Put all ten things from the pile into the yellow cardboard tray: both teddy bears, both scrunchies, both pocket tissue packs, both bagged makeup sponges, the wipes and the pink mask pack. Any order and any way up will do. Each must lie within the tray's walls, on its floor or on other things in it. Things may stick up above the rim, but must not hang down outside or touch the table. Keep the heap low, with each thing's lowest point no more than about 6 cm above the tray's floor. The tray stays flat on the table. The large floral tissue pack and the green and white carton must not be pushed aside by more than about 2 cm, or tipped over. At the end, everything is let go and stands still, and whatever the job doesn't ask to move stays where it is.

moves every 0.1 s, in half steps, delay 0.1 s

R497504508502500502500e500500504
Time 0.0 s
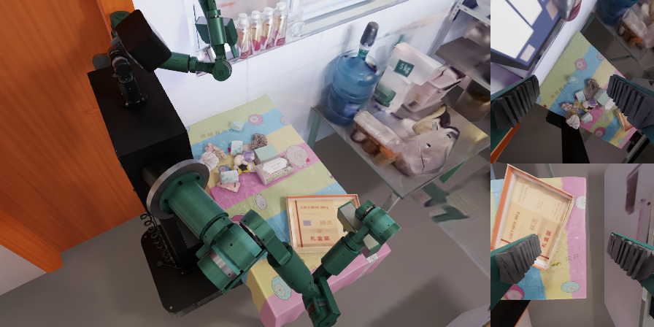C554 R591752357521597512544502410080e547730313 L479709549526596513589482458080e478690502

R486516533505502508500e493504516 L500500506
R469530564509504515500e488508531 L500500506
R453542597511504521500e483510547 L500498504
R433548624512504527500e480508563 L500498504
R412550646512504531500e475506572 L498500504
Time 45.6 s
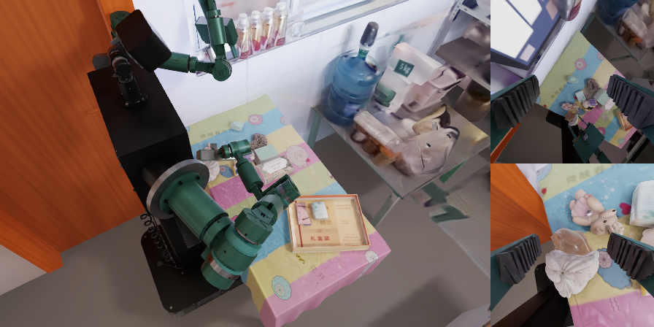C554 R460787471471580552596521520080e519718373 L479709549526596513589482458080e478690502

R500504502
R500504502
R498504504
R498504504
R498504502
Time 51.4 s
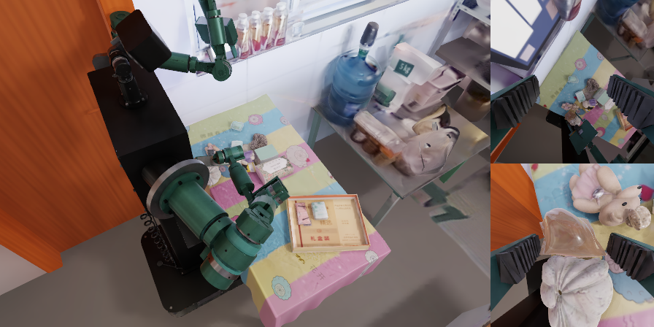C554 R458798470476583551596514522080e511720373 L479709549526596513589482458080e478690502

R503508486497498492500
R503508484497498492500
R505506486498498494500
R505506488498498494500
R503506488496498494500e490508495
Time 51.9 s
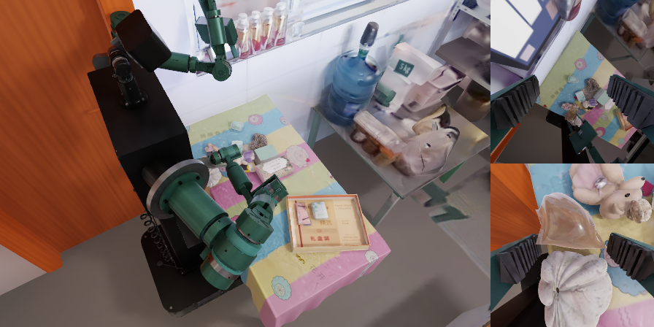C554 R458800468481585549597507525080e511719374 L479709549526596513589482458080e478690502

R501504492e490508495
R501504492498500498500
R503502492498500496500
R503502492
R503504492498500496500
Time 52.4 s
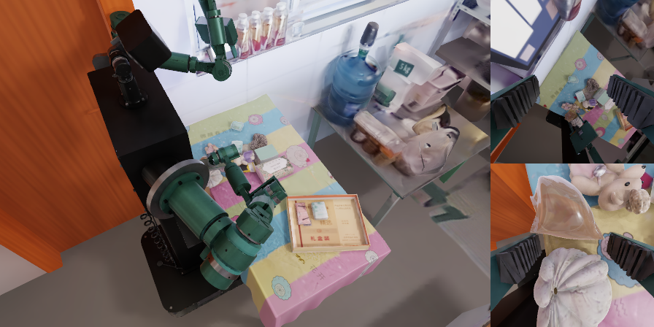C554 R459801465484587547597504525080e510720373 L479709549526596513589482458080e478690502

R502502494
R502502494
R502502494498500498500
R502502496
R500500496e490508493
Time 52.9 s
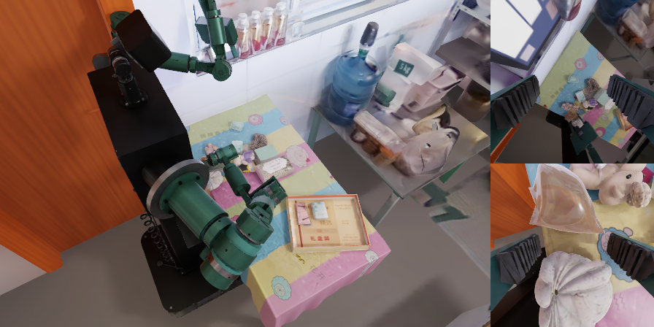C554 R460801464486588546597502525080e510721373 L479709549526596513589482458080e478690502

R500502494498500498500e491510491
R500502496
R502502496
R502502496500500498500
R500502496
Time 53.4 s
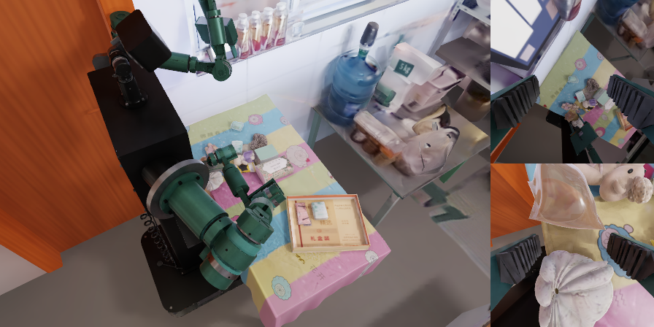C554 R460802463488588545597501525080e509722372 L479709549526596513589482458080e478690502

R500502494498500498500
R500500494
R502500496
hold
hold
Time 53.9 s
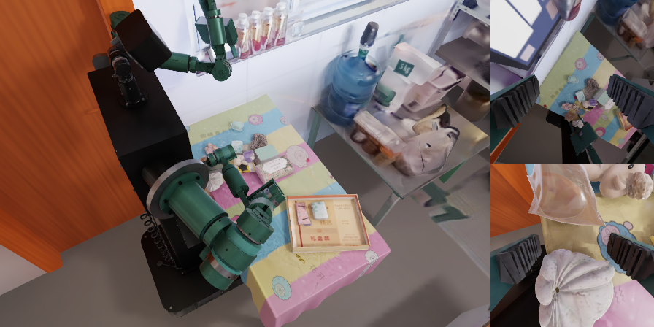C554 R461802462488589545597500525080e509722372 L479709549526596513589482458080e478690502

hold
hold
R506500502498502498500
R510500505
R512502503498504500500
R510500505
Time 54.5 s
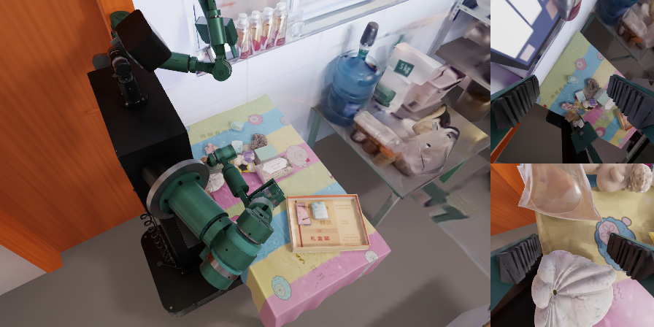C554 R462803462490590543597500523080e508722372 L479709549526596513589482458080e478690502

R508500503498502500500
R504500496498506498500
R500500494500510500500
R498500494500510500500
R501500492500508500500
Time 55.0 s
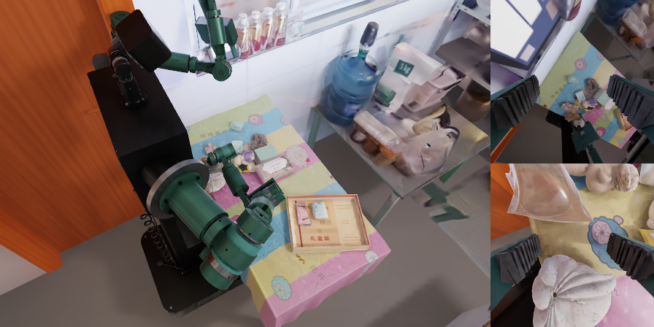C554 R464802462493590544599500516080e508722372 L479709549526596513589482458080e478690502

R501500492500508500500
R500500496e491510491
R500502496e491510491
R502500496500502500500
R502500494500504500500
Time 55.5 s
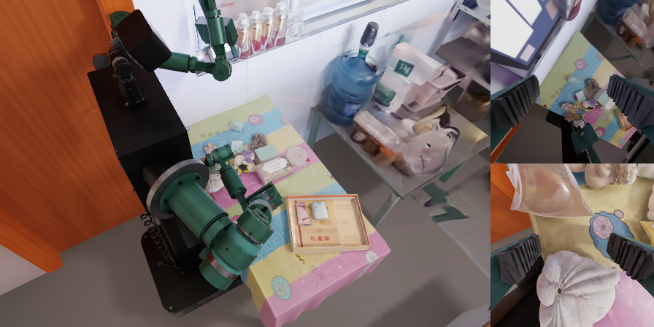C554 R463802460495590544599500513080e507724370 L479709549526596513589482458080e478690502

R502500494
R502502494500504500500
R502502496
R502500496500502500500
R502500496500504500500
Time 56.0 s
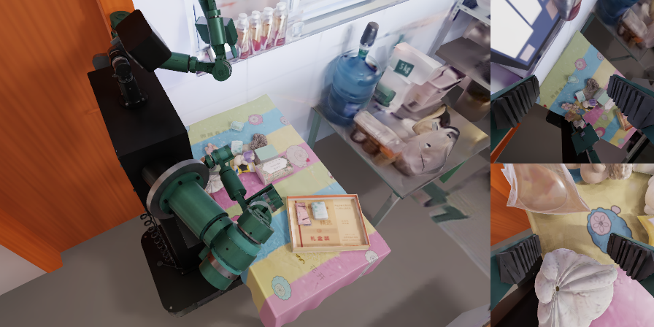C554 R464802459496590544600500510080e507724369 L479709549526596513589482458080e478690502

R502500496
R500500494500502500500
R502500494500504500500
R502502496
hold
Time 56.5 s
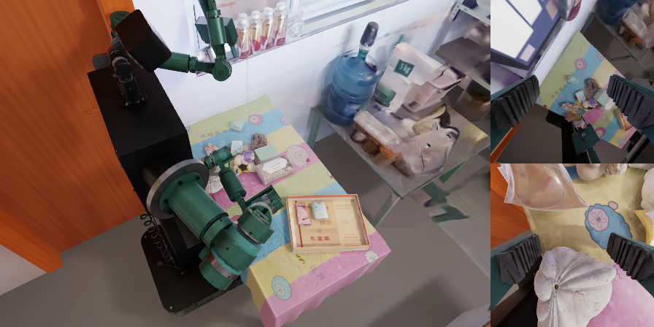C554 R464802458497590544600500506080e507725368 L479709549526596513589482458080e478690502

hold
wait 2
R500500500500500500495
R500500500500500500495
R500500500500500500493
R500500500500500500495
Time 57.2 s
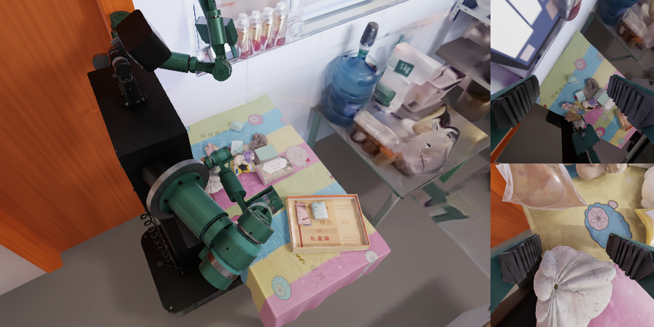C554 R465802458497590544600500506077e507725368 L479709549526596513589482458080e478690502

R500500500500500500493
R500500500500500500495
R500500500500500500493
R500500500500500500493
R500500500500500500493
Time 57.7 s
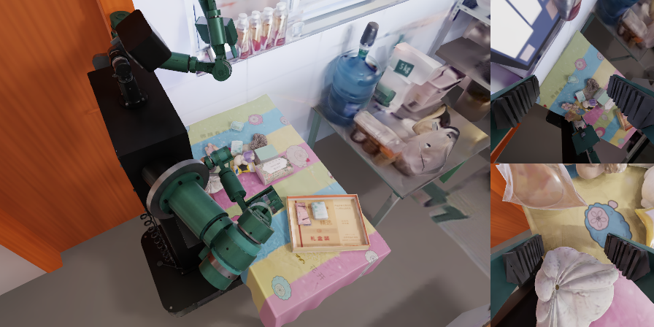C554 R464802458497590544600500506072e507725368 L479709549526596513589482458080e478690502

R500500500500500500493
R500500500500500500495
R500500500500500500495
R500500500500500500507
hold
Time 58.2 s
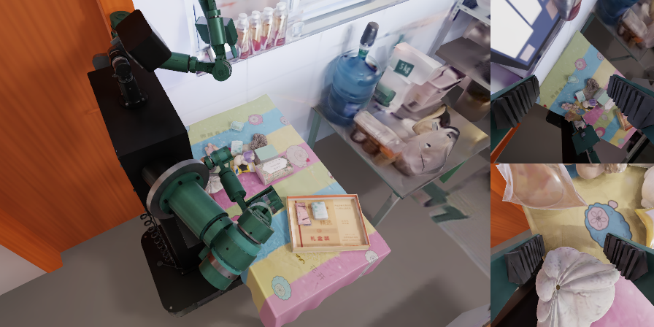C554 R464802458497590544600500506071e507725368 L479709549526596513589482458080e478690502

hold
hold
R506492500
R512484503
R530468504
R550452507
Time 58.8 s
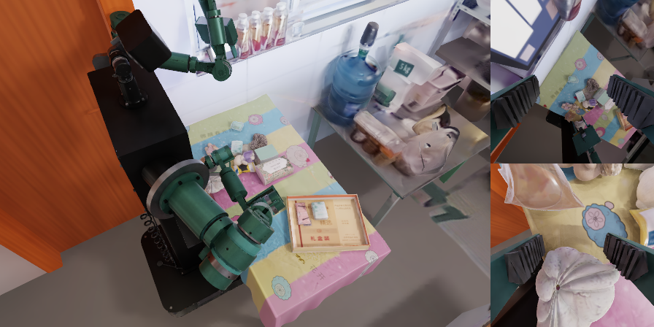C554 R467799458497590544600500506071e511724368 L479709549526596513589482458080e478690502

R568438507
R578428505
R582422500
R579418493
R546452495
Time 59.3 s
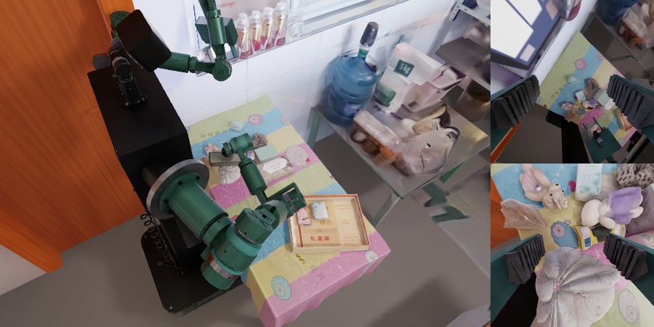C554 R486779458497590544600500506071e524720368 L479709549526596513589482458080e478690502

R514488499
hold
hold
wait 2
R513504493e508500495
R548516473494500502500e534502474
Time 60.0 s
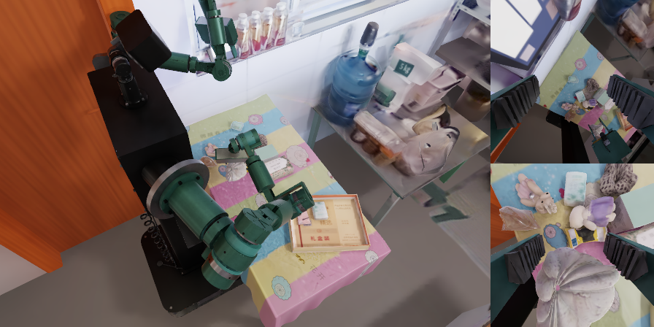C554 R488777458497589545600500506071e532718364 L479709549526596513589482458080e478690502

R590526450490500505500e564502448
R625526431490502505500e588498422
R642518418492502505500e597490407
R643506412494502506500e595482398
R628494419496502506500e581476403
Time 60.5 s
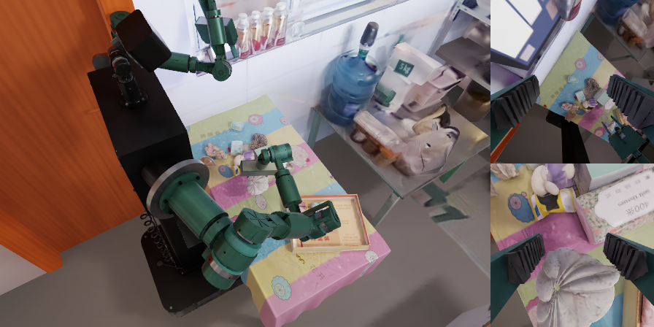C554 R519783439492593537600506506071e548717349 L479709549526596513589482458080e478690502

R603488435e562476420
R563490458e536484448
R523496484e514494479
R504500496
hold
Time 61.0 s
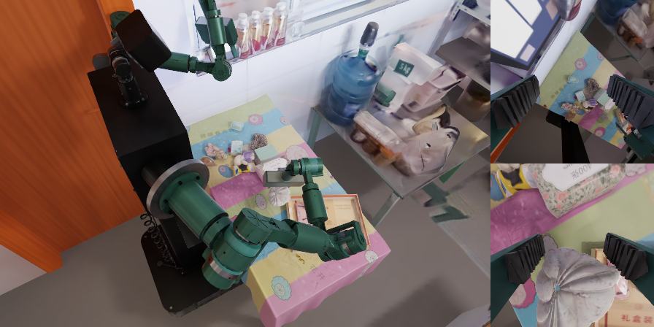C554 R533781430492593536600507505071e560713334 L479709549526596513589482458080e478690502

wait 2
R519508489e507500482
R569526459502500502500e522494439
R632540417504504500500e538484390
R679544382506510496500e540470358
R696528369507512490500e534456356
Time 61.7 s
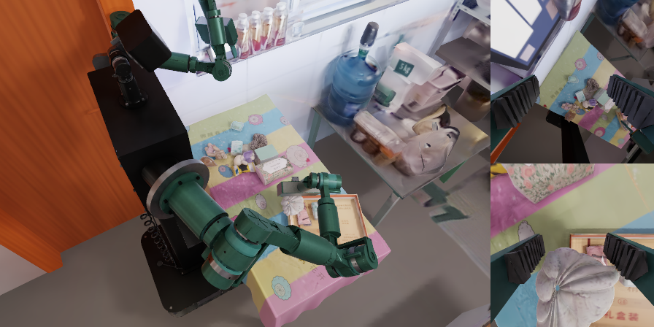C554 R557787416492591540600506505071e564710319 L479709549526596513589482458080e478690502

R677510378505512486500e522452379
R618500416505508488500e511464423
R547500463502504494500e504484466
R509500493
hold
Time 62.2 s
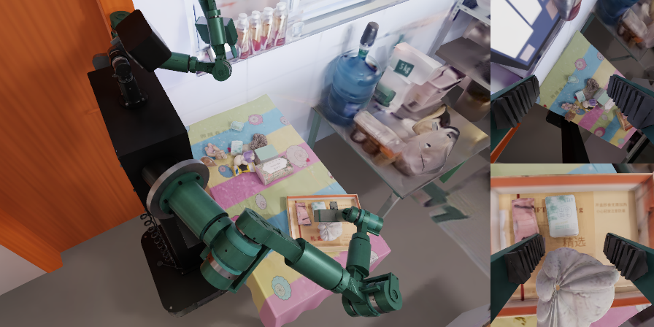C554 R583788398502590543600498499071e568702299 L479709549526596513589482458080e478690502

hold
hold
R500508500
R500516500
R500518500
R500518500
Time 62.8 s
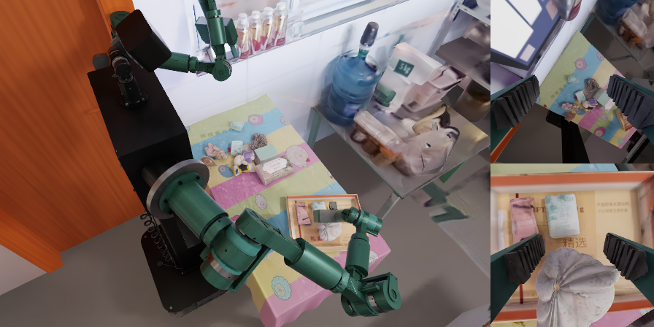C554 R583790398502590543600498499071e568704299 L479709549526596513589482458080e478690502

R500516500
R498514500
R500512500
R500510500
R500510500
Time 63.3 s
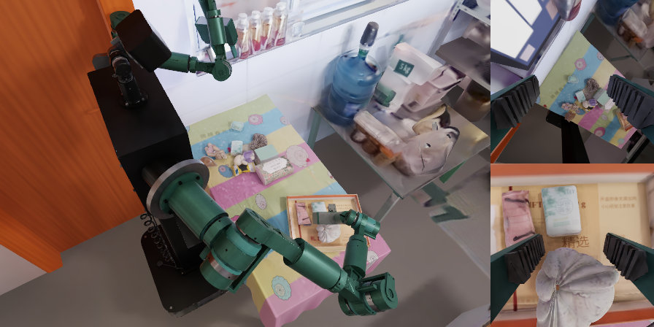C554 R583794398502590543600499499071e567705300 L479709549526596513589482458080e478690502

R500510500
R500508500
R500508500
R500508500
R500506500
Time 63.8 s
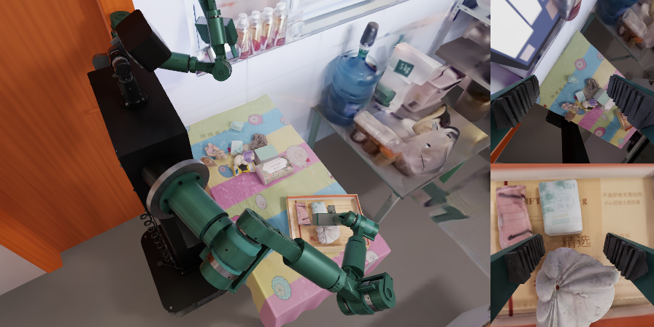C554 R583796398502590543600499499071e566706300 L479709549526596513589482458080e478690502

R500504502
R500504500
R500506500
R500506500
R500504502
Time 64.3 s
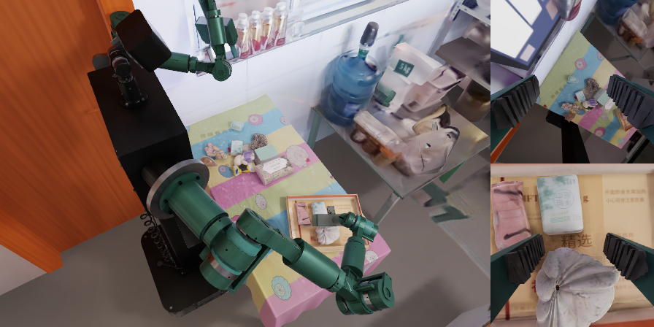C554 R583798398502590543600499499071e566707301 L479709549526596513589482458080e478690502

R500504500
R500504500
R500506500
R500506500
R500504500
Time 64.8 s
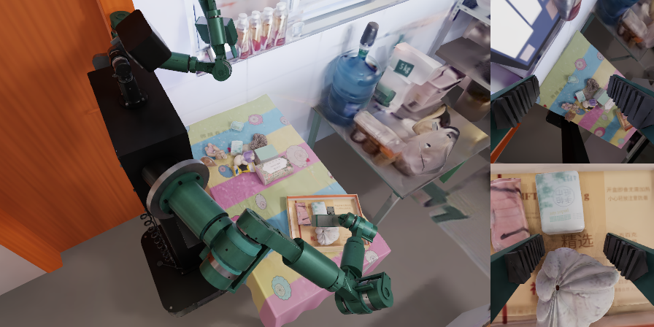C554 R582799398502590543600499499071e565708301 L479709549526596513589482458080e478690502

R500504500
hold
hold
hold
hold
R502500500500500500514
